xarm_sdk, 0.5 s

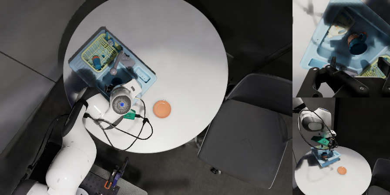R 602 47 182, 24 24 -94, -30 94 16, 84. Camera 476 -154 1480, 11 6 -99, 46 -89 0
arm.set_servo_cartesian([602.0, 47.5, 181.7, 170.2, 17.5, -165.3])
arm.set_gripper_position(847)

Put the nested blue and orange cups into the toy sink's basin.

arm.set_servo_cartesian([602.0, 45.8, 182.3, 170.2, 16.9, -165.7])
arm.set_gripper_position(850)
